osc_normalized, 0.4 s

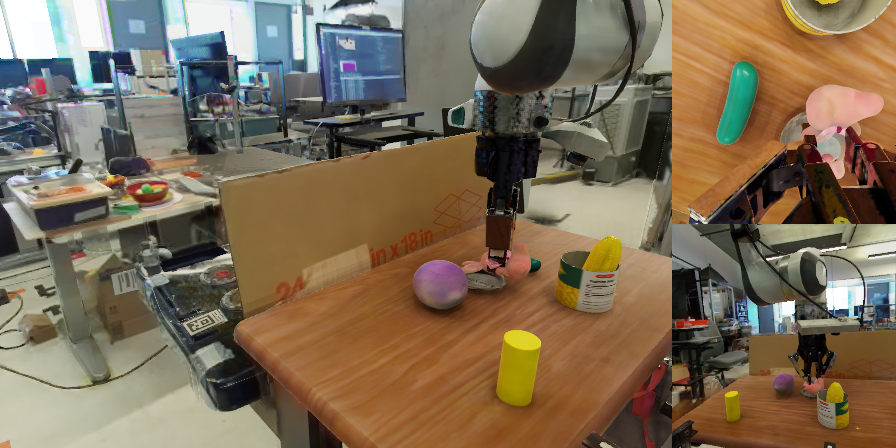R 573 -61 40, -2 0 -100, -51 86 2, 25. Camera 264 424 285, 77 -55 -33, -59 -81 -2

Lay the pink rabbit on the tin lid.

[-0.003, -0.003, -0.001, 0.000, 0.000, 0.000, 0.99]
